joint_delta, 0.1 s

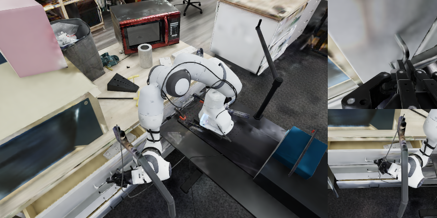R joints 66 59 24 -108 -142 110 81, 688 -146 -115, 68 -66 -32, 0 44 -90, 8. Camera 760 334 921, -47 -46 -76, -70 71 0

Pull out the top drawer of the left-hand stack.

R558522523492481451526492
